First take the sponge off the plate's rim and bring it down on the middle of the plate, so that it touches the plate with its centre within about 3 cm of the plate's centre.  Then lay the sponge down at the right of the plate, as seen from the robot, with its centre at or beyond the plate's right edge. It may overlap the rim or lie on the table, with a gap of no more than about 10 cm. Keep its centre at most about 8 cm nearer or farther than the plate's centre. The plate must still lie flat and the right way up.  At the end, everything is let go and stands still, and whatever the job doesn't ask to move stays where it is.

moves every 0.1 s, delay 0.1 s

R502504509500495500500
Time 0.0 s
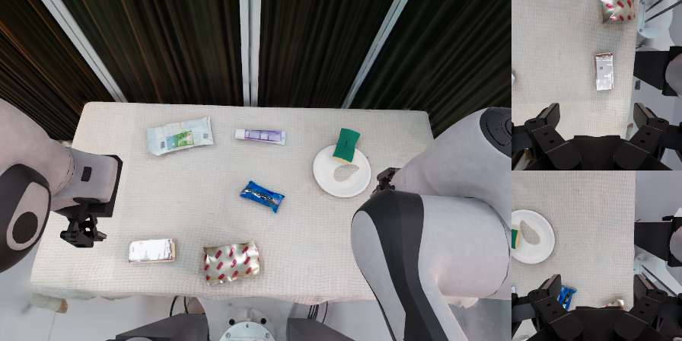C568 R557643282499600498491498400085e549555166 L426643285499600495500495400085e425555171

R503508519500489500500
R507518538500482500500
R511527554499478500500
R514536568497474500500
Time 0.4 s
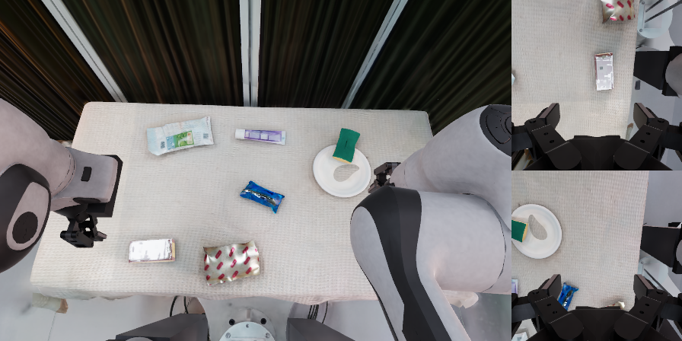C568 R557645288499600502505502400085e550553173 L426643285499600495500495400085e425555171

R516542576496472499500
R517546580495469498500
R517547581496468498500
R517548581496466497500
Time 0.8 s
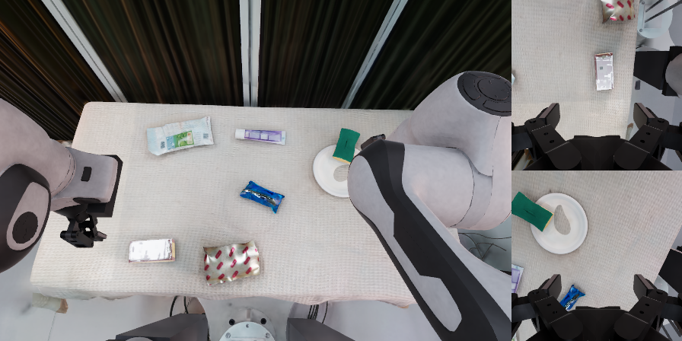C568 R561655309498600502535502406085e552549196 L426643285499600495500495400085e425555171

R516547580497466498500
R515548578498466498500
R513549577498467499500
R511552573498468500500
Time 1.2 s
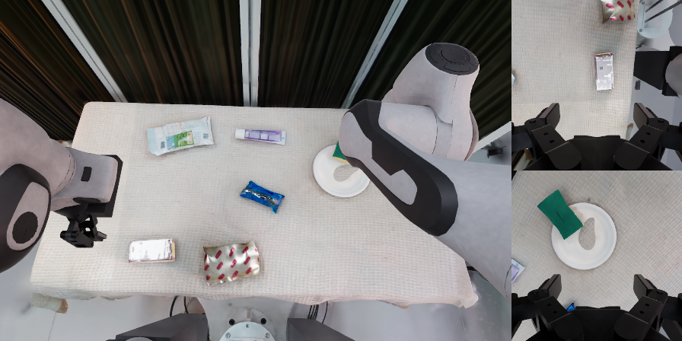C568 R566667330501600501565500424085e553551223 L426643285499600495500495400085e425555171

R510555570498469501500
R509555559499471501500
R508553550499473502500
R506547535499477502500
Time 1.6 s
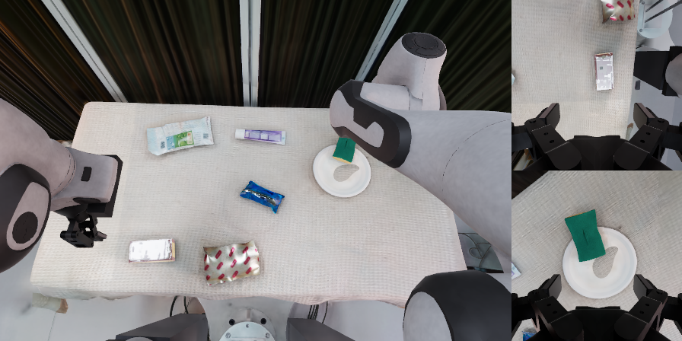C568 R569682347502600500586498449085e553560243 L426643285499600495500495400085e425555171

R503539524499480502500
R500525514500487502500
R499514509500493502500
R498506505500497502500
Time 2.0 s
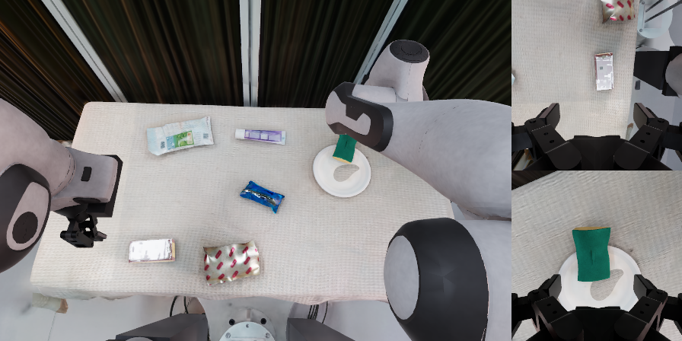C568 R570691352502600500593498464085e554566252 L426643285499600495500495400085e425555171

R499503504
R499503503
R499504502
R499504502
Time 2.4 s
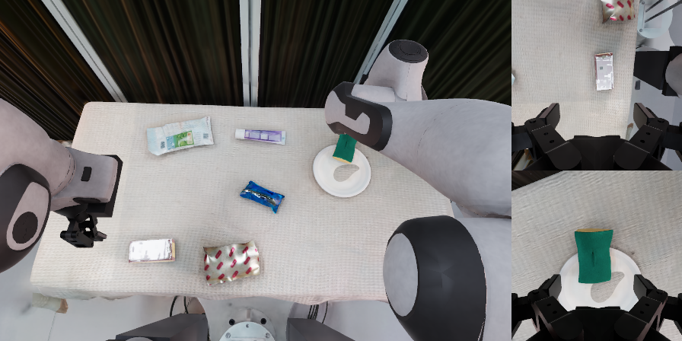C568 R570691352502600500594498465085e554566252 L426643285499600495500495400085e425555171

R499504502
R499504502
R499503501
hold
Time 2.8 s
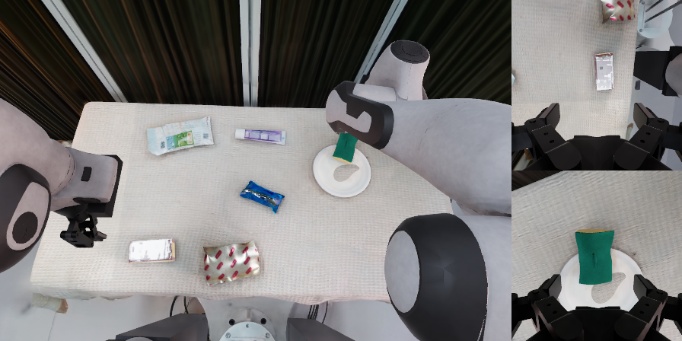C568 R570692353500600500594500465085e555567253 L426643285499600495500495400085e425555171

hold
hold
R500498499
R500498499
R500499499
R500499498
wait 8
R500508499503500499500
R500517500506500498500
R500529501509500497500
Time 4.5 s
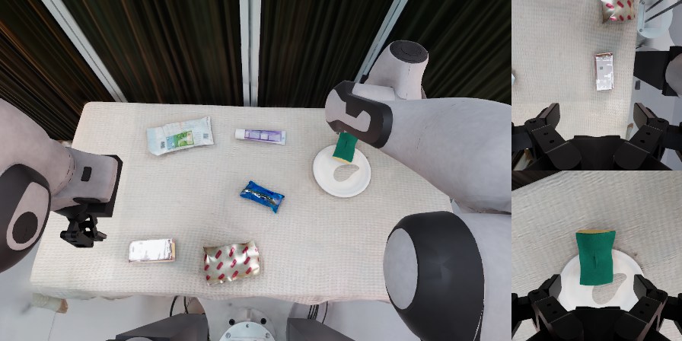C568 R570692353501600501594500465085e555567254 L426643285499600495500495400085e425555171

R500539502512500496500
R499542502512500495500
R499541504512500495500
R498534504509500495500
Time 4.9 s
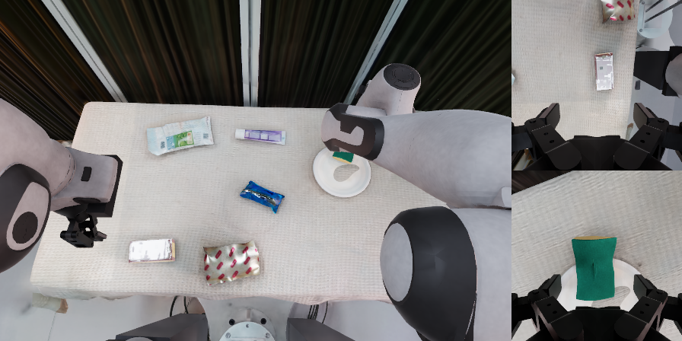C568 R570702354503599513594502465085e554569256 L426643285499600495500495400085e425555171

R499528505506500496500
R499520505503501497500
R500515505502501497500
R500510505502501497500
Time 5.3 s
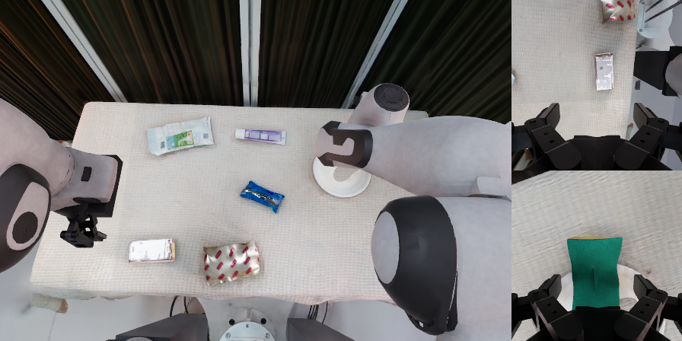C568 R570709354504599516594502465085e554572259 L426643285499600495500495400085e425555171

R500507506502501497500
R500505506502501497500
R500505506502501497500
R500505506502501497500
R500505506502501497500
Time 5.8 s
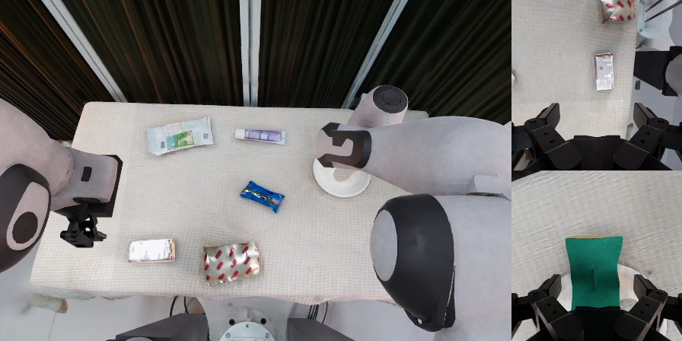C568 R570710354505599516594502465085e554573259 L426643285499600495500495400085e425555171

R500505505
R500504504
R501502503
R502500502
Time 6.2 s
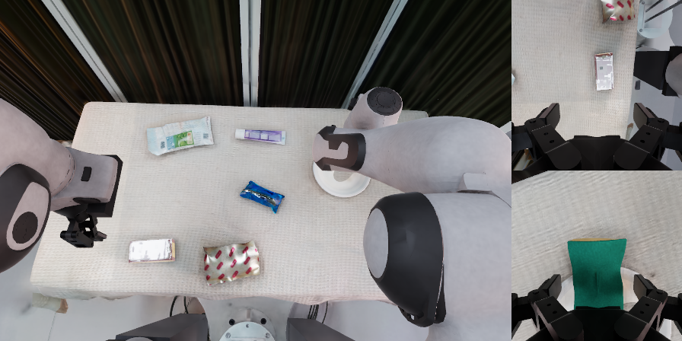C568 R570711355507598518593500464085e553574260 L426643285499600495500495400085e425555171

R502499501
hold
hold
hold
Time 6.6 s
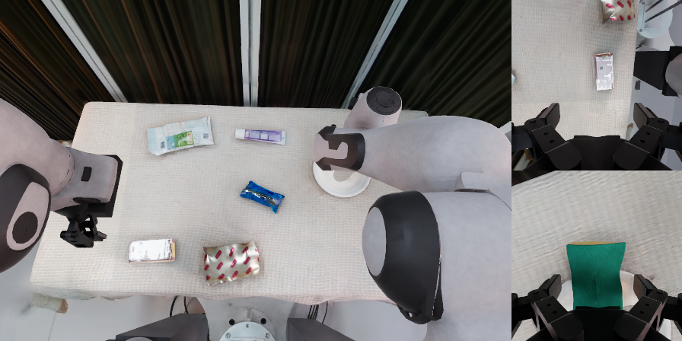C568 R570711356507598518593500464085e553574261 L426643285499600495500495400085e425555171

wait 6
R499499499500500501469
R499499499500500501469
R499499499500500501472
R499499499500500501488
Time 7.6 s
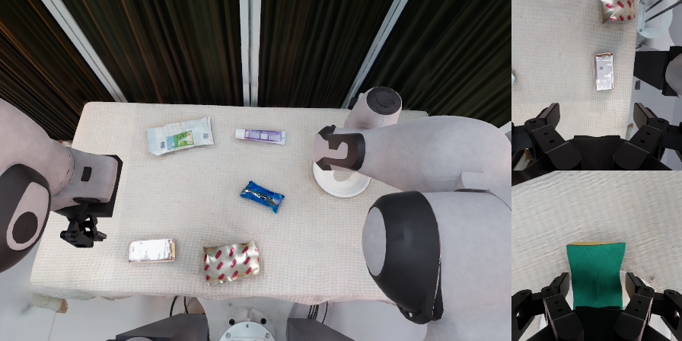C568 R570711356507598518593500464054e553574261 L426643285499600495500495400085e425555171

R500499499
R500499499
hold
hold
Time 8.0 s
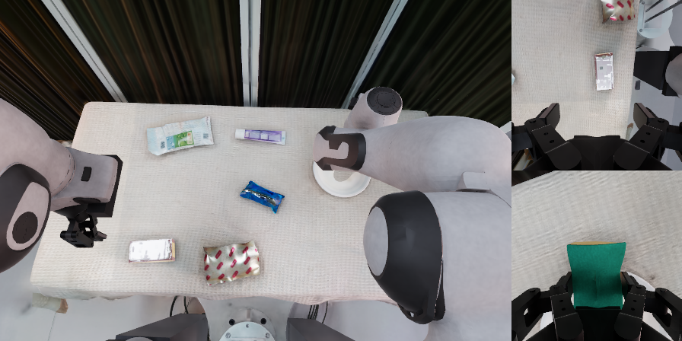C568 R570711356507598518593500464054e553574261 L426643285499600495500495400085e425555171

hold
hold
hold
R500498499500499500460
R500496499500499500460
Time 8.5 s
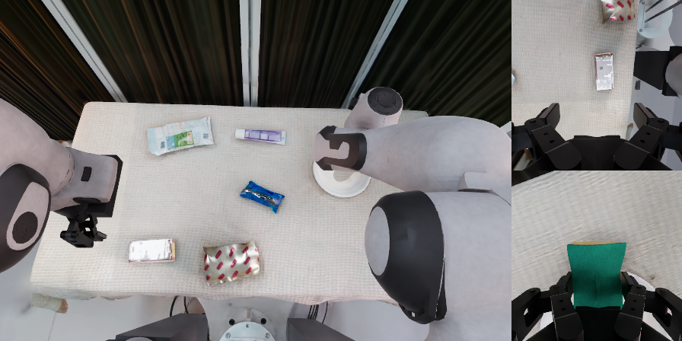C568 R570711356507598518593500464052e554574260 L426643285499600495500495400085e425555171

R499489496498499501460
R498482493496499501460
R495482476492499503460
R492483461489499504460
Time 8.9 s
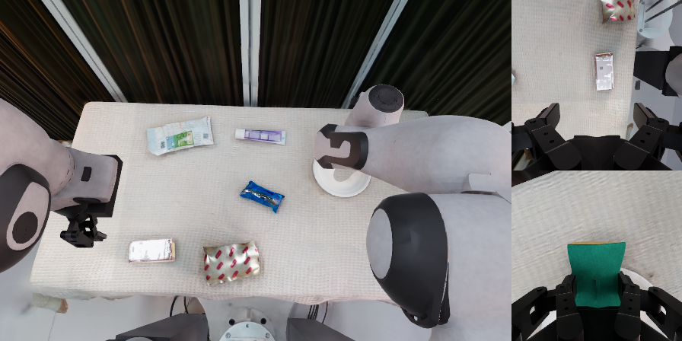C568 R570709354506599515593500464044e554572258 L426643285499600495500495400085e425555171

R490492451487499505490
R490501447487499506490
R492509458491500505490
R493515471494500504490
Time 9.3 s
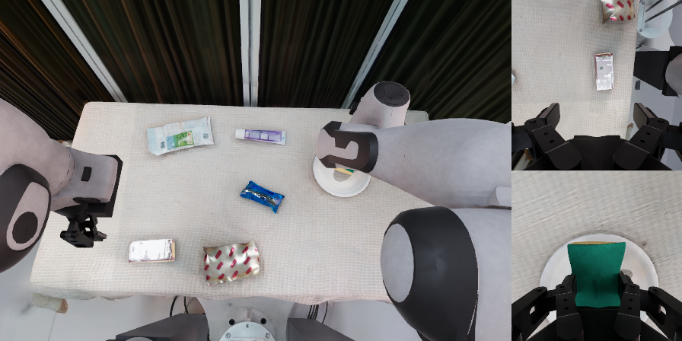C568 R568707342502600502594499465044e555568254 L426643285499600495500495400085e425555171

R495515484497500503490
R496514492
R497513497
R498513500
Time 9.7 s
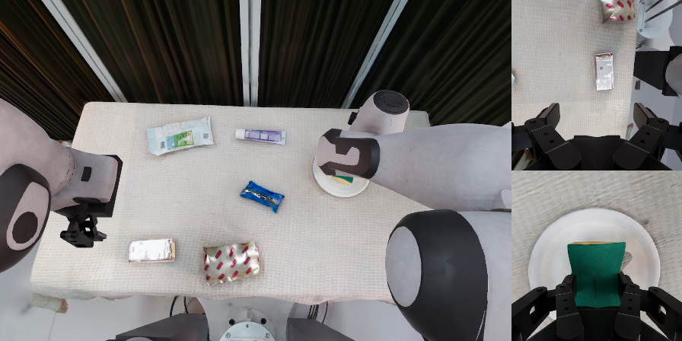C568 R567710337501600499594499466044e555568254 L426643285499600495500495400085e425555171

R498513500
R498513500
R498511501
R498510501
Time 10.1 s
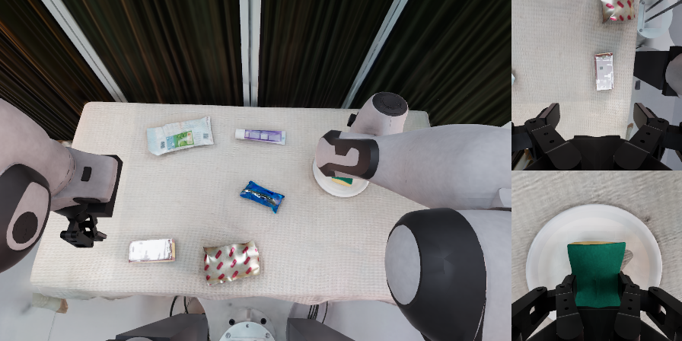C568 R567711336501600499594499466044e555568254 L426643285499600495500495400085e425555171

R498509502
R499508502
R499508502
R499508502
R499508502
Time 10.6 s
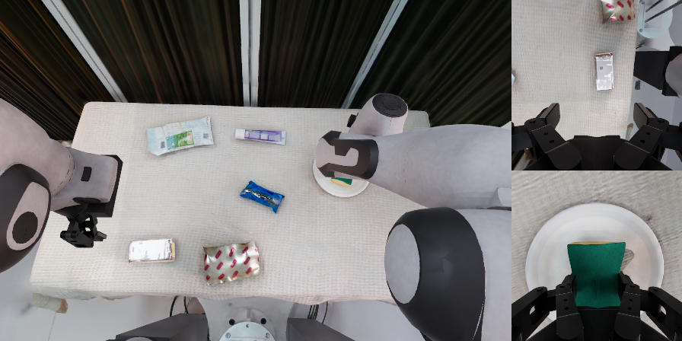C568 R566712337500600499594500465044e555568255 L426643285499600495500495400085e425555171

R499506501
R500503501
hold
hold
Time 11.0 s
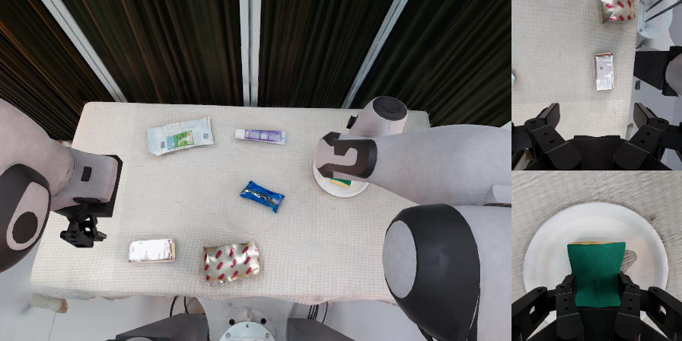C568 R566714337499600500594500465044e556569255 L426643285499600495500495400085e425555171

hold
R499493499
R498486497
R504475499
R511465500
R532462500
R552463499
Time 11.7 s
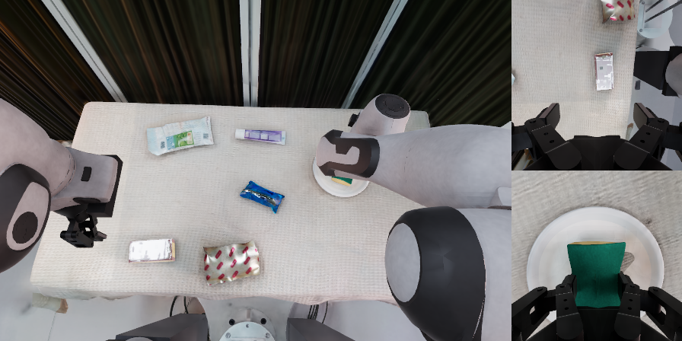C568 R568709338499600501594501465044e557568254 L426643285499600495500495400085e425555171

R568472498
R576482497
R571492497
R563499498
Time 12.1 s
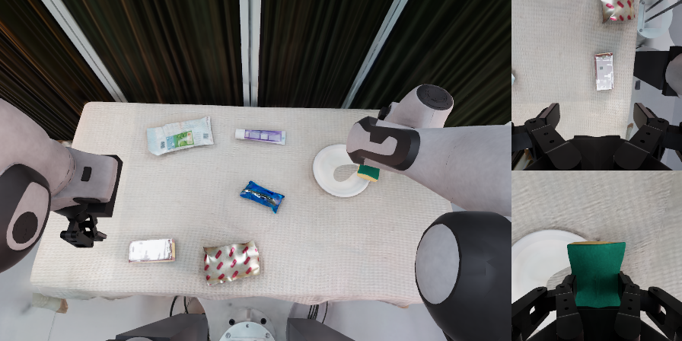C568 R590703338500600502594501465044e563567251 L426643285499600495500495400085e425555171

R550509501
R540518503
R527524504
R517526505
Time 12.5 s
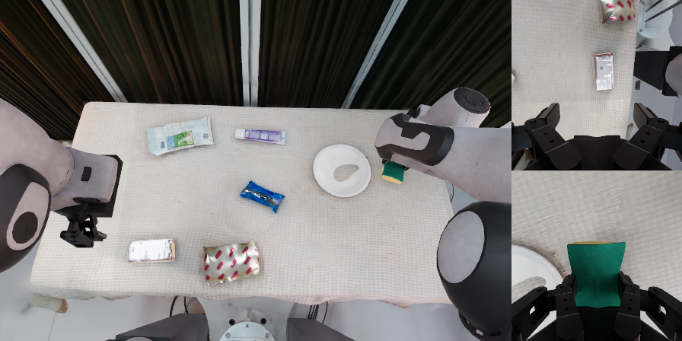C568 R604707337499600501594501465044e569570253 L426643285499600495500495400085e425555171

R509522505
R505517506
R503508505
R503501505
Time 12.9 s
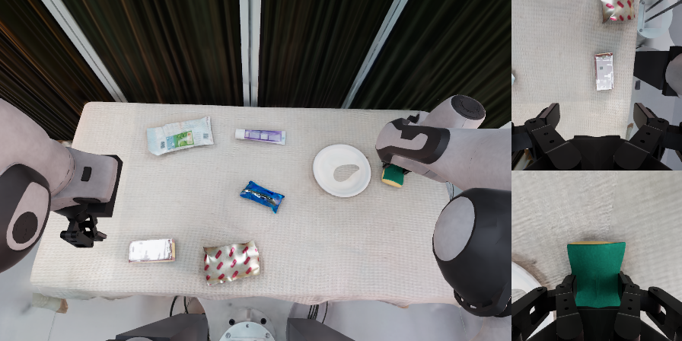C568 R606714337499600500594501465044e571574257 L426643285499600495500495400085e425555171

R503498505
R503498505
R502498504
R502498503
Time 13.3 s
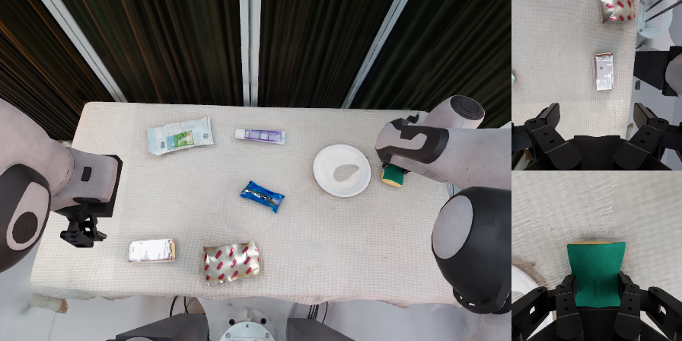C568 R606714337499600500594501465044e571574257 L426643285499600495500495400085e425555171

R502499503
R501499502
hold
hold
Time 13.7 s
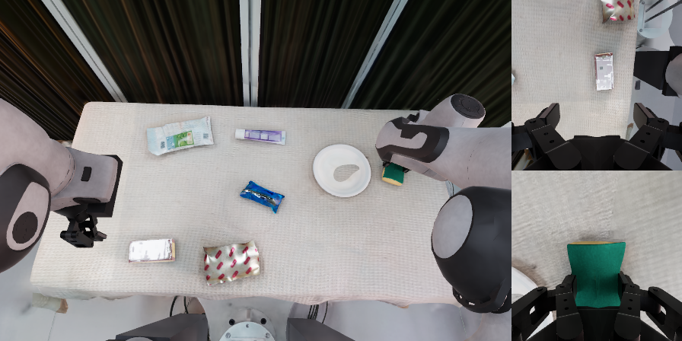C568 R606713338499600500594501465044e571574257 L426643285499600495500495400085e425555171

hold
hold
hold
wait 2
R500500499500501499522
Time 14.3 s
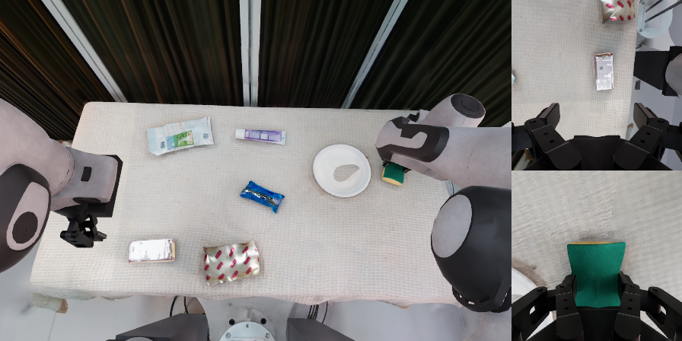C568 R606713338499600500594501465044e571574257 L426643285499600495500495400085e425555171

R500500499500501499522
R500500499500501499522
R499500499500501500514
hold
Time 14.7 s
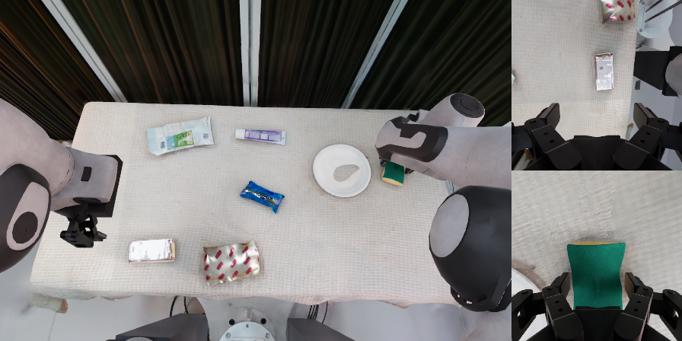C568 R606713338500600500594500465066e571574257 L426643285499600495500495400085e425555171

hold
hold
hold
hold
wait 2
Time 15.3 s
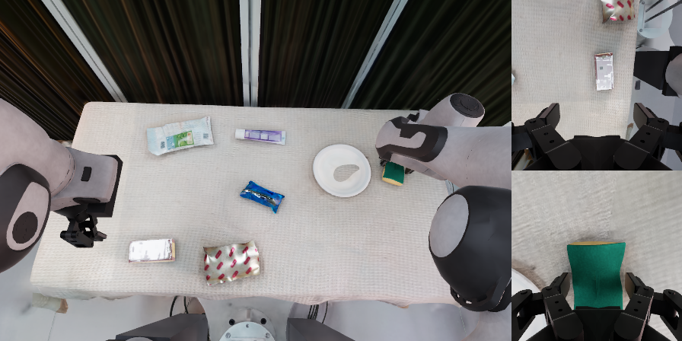C568 R606713338500600500593500464066e571574257 L426643285499600495500495400085e425555171

R500490499500500500519
R500480499500500500519
R500459497500500500517
R500438494
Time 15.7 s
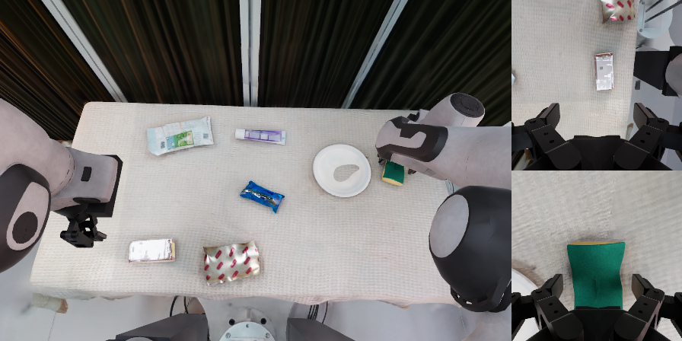C568 R606712338500600500593500464084e570572256 L426643285499600495500495400085e425555171

R500425490
R500420484
R499431480
R499445476
